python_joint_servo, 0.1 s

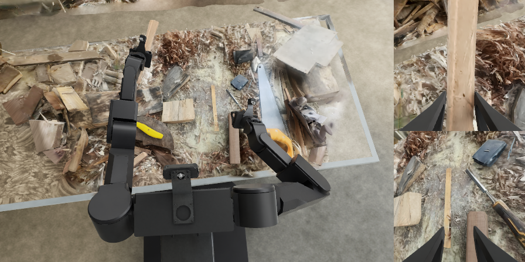R joints -12 46 34 -117 -70 -40 35, 411 -229 114, 66 31 -68, 1 -92 -40, 38. L joints 56 -5 -15 34 6 -13 -38, 739 177 135, 74 -13 -66, -29 -95 -14, 36. Camera -18 -45 1292, 29 0 -96, -5 -100 -1
right.servo_j([-0.201, 0.802, 0.588, -2.036, -1.230, -0.703, 0.616])
right.gripper.move(0.038)
left.servo_j([0.978, -0.088, -0.264, 0.587, 0.113, -0.224, -0.669])
left.gripper.move(0.036)

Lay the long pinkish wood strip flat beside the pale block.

left.servo_j([0.975, -0.079, -0.263, 0.590, 0.114, -0.221, -0.670])
left.gripper.move(0.000)
